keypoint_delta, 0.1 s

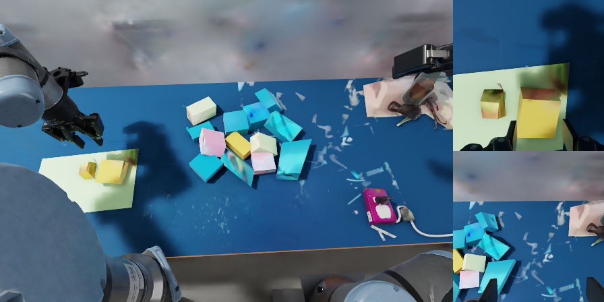R 331 349 326, 0 87 48, 100 -2 4, 88. L -355 639 344, 15 98 -11, 99 -15 7, 50. Camera 774, 1 89 45, 100 -1 0

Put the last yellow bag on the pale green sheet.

L510501506495501501504499498
